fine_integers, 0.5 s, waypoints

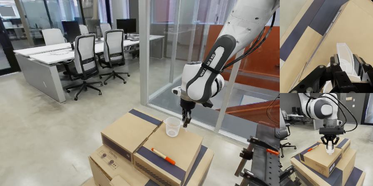R 500 -105 82, 0 1 -100, -53 85 1, 27. Camera 291 544 613, 55 -69 -47, -79 -62 -2
50037,-10502,8218,8621,-30192,-92,2659

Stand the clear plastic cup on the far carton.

49691,-10471,8387,8462,-30238,-105,2
